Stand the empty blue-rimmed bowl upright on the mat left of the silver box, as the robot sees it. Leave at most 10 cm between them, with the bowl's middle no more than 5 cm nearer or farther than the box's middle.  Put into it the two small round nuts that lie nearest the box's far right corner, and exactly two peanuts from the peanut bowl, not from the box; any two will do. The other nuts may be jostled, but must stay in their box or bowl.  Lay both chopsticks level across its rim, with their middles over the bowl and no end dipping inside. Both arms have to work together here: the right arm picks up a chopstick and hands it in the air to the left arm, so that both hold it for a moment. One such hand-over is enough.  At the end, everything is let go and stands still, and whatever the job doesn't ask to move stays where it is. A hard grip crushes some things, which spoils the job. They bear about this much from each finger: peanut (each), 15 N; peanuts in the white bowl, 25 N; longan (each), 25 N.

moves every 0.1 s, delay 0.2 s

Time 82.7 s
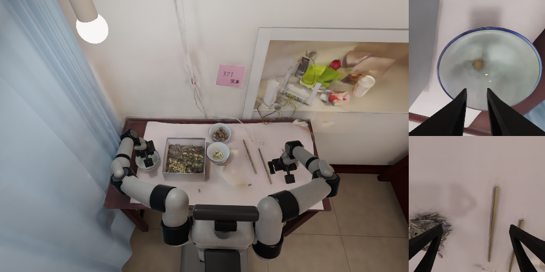C557 R599809391501600500402501482089e605706332 L419804418501599510406505466027e423717342

L495488502
L497501499
L497503496
L498502497
L498502497
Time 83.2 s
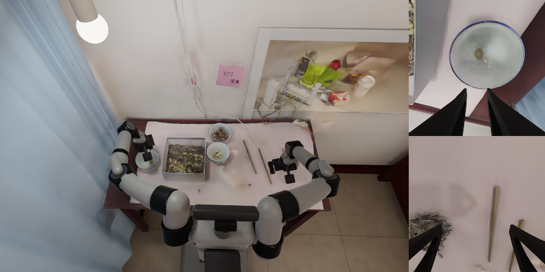C557 R599809391501600500402501482089e605706332 L419794419499600509406502466027e423711342

L498501498
L499501499
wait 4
L506500503501501500500e501500501
L525500512504507499500e501501501
L552499522509514496500e502503502
L580496528513521491500e503504503
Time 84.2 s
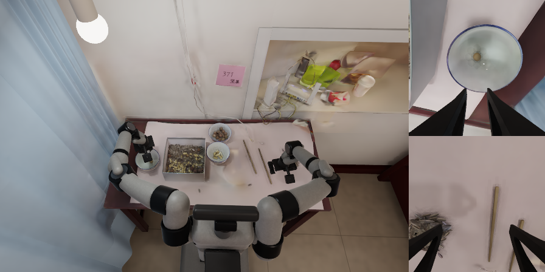C557 R599809391501600500402501482089e605706332 L419795417498600507406501466027e424712342

L597494523514525489500e504505504
L603489516515526488500e504505503
L599487505513524487500e503505503
L581488497510520488500e502504502
L551491495506512492500e501503501
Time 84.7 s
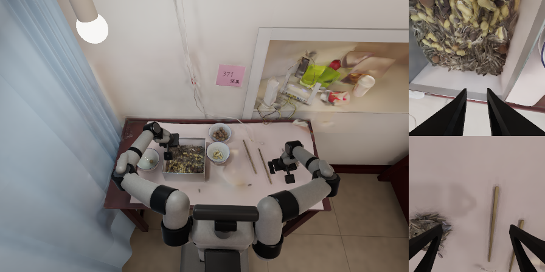C557 R599809391501600500402501482089e605706332 L461792426519595526402518506027e425713343

L522495497503505496500e500501500
L506498500
hold
L502498500
L502498500
